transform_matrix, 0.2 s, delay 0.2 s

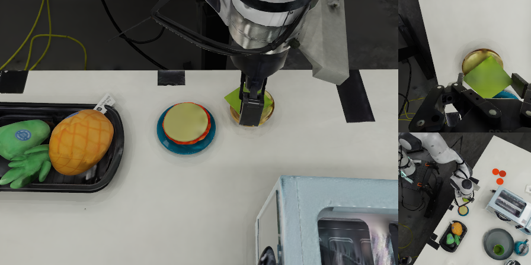R 582 -113 51, 0 1 -100, 94 -35 0, 78. Camera 873 -268 564, -44 12 -89, 24 97 1
matrix: 0.354 0.935 0.001 0.582 0.935 -0.354 0.006 -0.113 0.006 -0.001 -1.000 0.051; gripper: 0.078

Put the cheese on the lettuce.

matrix: 0.340 0.940 0.000 0.584 0.940 -0.340 0.004 -0.207 0.004 -0.002 -1.000 0.050; gripper: 0.069
